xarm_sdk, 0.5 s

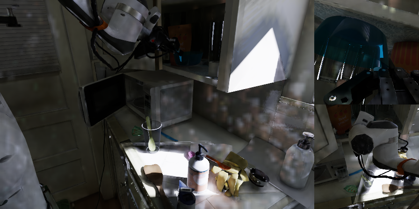R 663 95 431, 80 -32 -52, 22 94 -24, 5. Camera 38 -394 511, 65 66 -38, 71 -71 -3
arm.set_servo_cartesian([663.3, 94.9, 431.4, -154.7, 55.3, -171.8])
arm.set_gripper_position(50)

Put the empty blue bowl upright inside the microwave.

arm.set_servo_cartesian([657.4, 92.0, 433.4, -153.6, 54.1, -171.3])
arm.set_gripper_position(4)
